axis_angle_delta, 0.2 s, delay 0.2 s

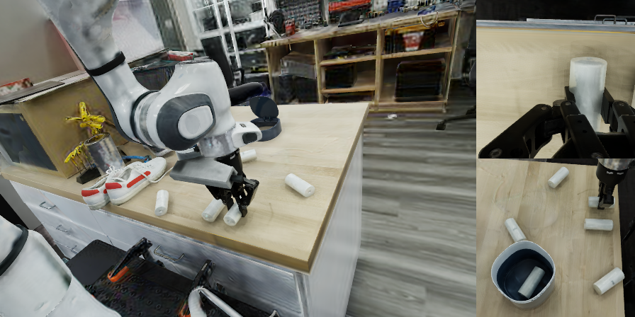R 364 -97 29, -1 0 -100, -1 100 0, 29. Camera -21 -418 433, 71 52 -48, 48 -85 -22

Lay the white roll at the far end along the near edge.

position: 1.4 -0.2 -1.1; rotation: 0.33 -0.94 -0.01 0.6; gripper: 0.0
